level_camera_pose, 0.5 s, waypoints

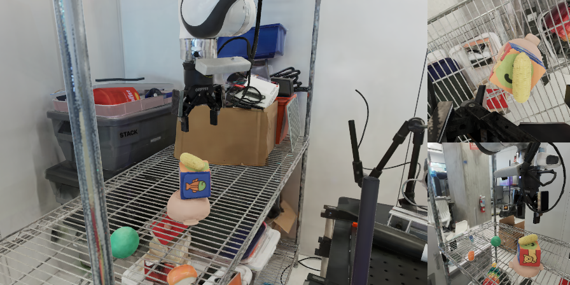R -35 227 800, 0 100 0, -76 0 -66, 88. Camera 469, 0 31 95, 100 0 0
R491557450500600500424500434088

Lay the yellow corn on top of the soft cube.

R491556450500600500424500435088
